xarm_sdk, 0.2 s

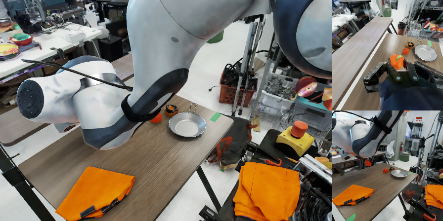R 751 66 136, 31 -71 -63, -92 -39 -2, 44. Camera 254 406 586, 50 -60 -62, -77 -64 0
arm.set_servo_cartesian([751.5, 65.7, 135.9, -178.2, -50.7, -68.6])
arm.set_gripper_position(425)

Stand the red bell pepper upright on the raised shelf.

arm.set_servo_cartesian([797.2, 61.4, 192.8, -179.9, -49.8, -54.3])
arm.set_gripper_position(41)
